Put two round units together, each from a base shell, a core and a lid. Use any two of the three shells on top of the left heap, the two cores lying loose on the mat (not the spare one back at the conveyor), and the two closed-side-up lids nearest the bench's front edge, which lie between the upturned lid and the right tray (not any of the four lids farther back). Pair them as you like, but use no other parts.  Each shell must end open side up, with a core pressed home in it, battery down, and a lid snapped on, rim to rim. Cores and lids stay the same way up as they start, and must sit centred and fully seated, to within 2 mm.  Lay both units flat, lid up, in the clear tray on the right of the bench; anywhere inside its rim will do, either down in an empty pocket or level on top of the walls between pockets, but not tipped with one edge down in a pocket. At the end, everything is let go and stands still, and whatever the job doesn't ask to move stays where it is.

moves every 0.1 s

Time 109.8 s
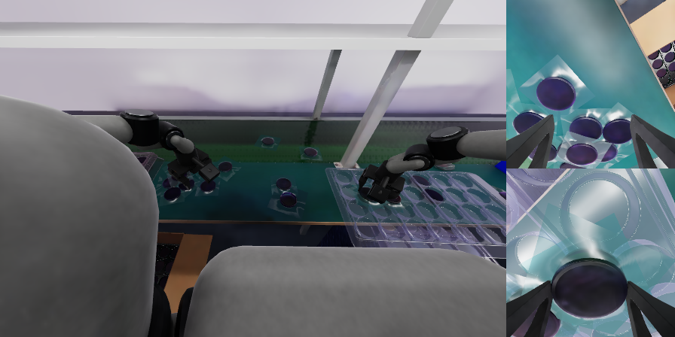C545 R605619330499600501425499566062e612516262 L455605331498600499440498420065e415517258

hold
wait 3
R500502500
R500505501
R499506500
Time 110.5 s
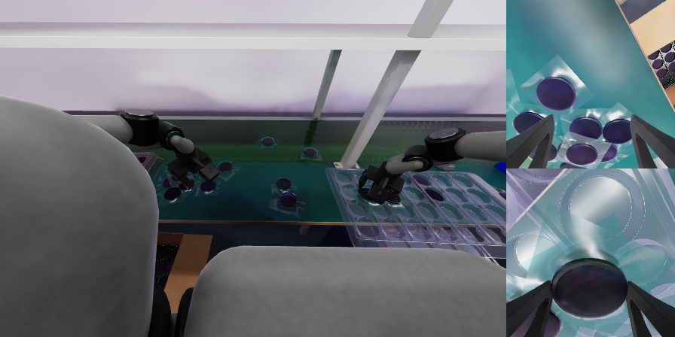C545 R605620330500600501425499566062e612516262 L455605331498600499440498420065e415517258

R498504500
hold
hold
R499500500500500501514
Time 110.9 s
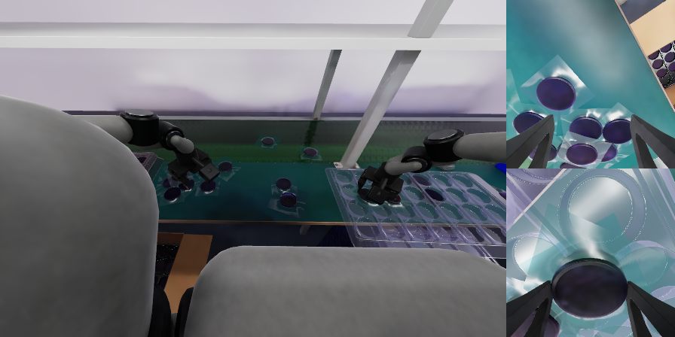C545 R605621330500600501425499566063e612517262 L455605331498600499440498420065e415517258

R499500500500500501512
R499499500500499500508
R499498499
R499490499
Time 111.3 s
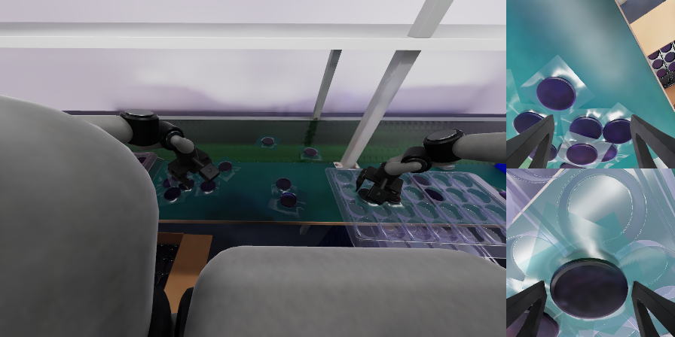C545 R605621330500600501425499566072e612516262 L455605331498600499440498420065e415517258

R500482500
R500470499
R502459500
R502457501
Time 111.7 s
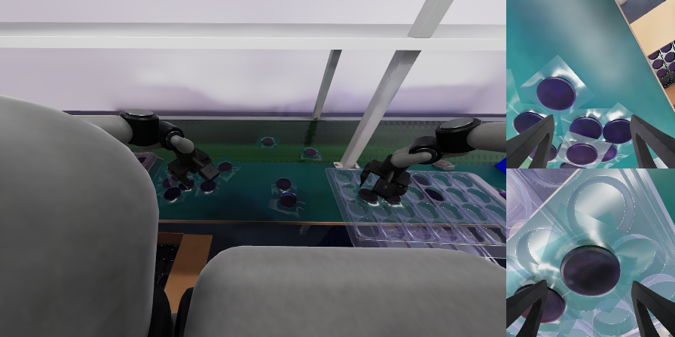C545 R605611329499600500425500566072e612513259 L455605331498600499440498420065e415517258

R502459502
R501469500
R501476500
R500487498
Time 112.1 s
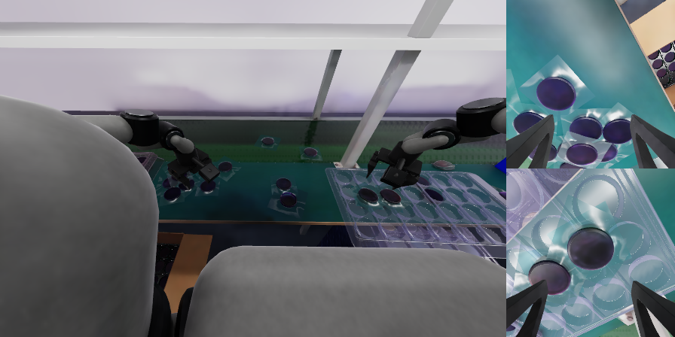C545 R605601330500600501425499566072e612509255 L455605331498600499440498420065e415517258

R500493499
R500496499
R500496499
R500496499
R500496499
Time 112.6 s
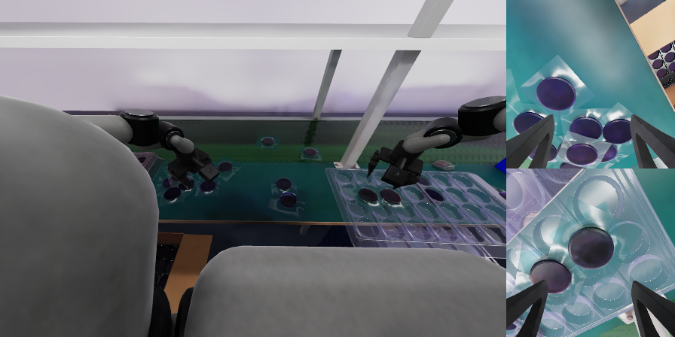C545 R605600330500600500425500566072e612508255 L455605331498600499440498420065e415517258

R500496500
R500497500
hold
hold
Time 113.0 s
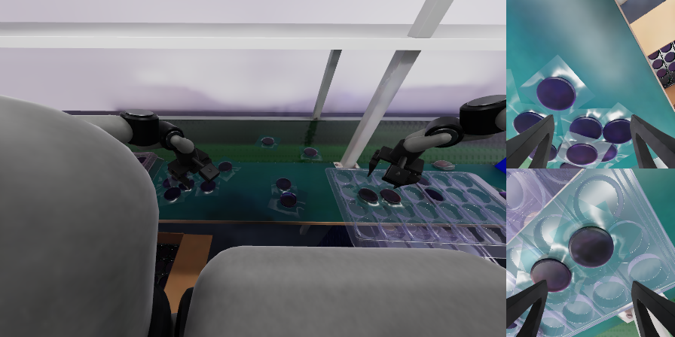C545 R605600330500600500425499566072e612508255 L455605331498600499440498420065e415517258

hold
hold
hold
hold
